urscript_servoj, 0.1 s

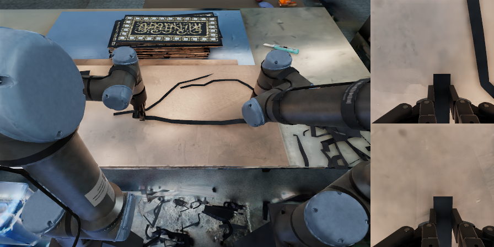R joints -59 -94 -133 -42 90 121, 407 -256 43, 0 -1 -100, -100 1 0, 21. L joints -92 -97 -130 -43 90 -91, 412 205 44, 0 0 -100, 100 -2 0, 19. Camera -113 -2 762, 57 3 -82, 3 -100 -1
servoj([-1.0239, -1.6457, -2.3282, -0.7402, 1.5631, 2.1121]) # right
rq_move(195) # right
servoj([-1.5976, -1.6855, -2.2756, -0.7575, 1.5753, -1.5947]) # left
rq_move(199) # left

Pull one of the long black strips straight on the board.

servoj([-1.0300, -1.6375, -2.3350, -0.7384, 1.5620, 2.0972]) # right
rq_move(255) # right
servoj([-1.6069, -1.6705, -2.2917, -0.7514, 1.5755, -1.6141]) # left
rq_move(255) # left
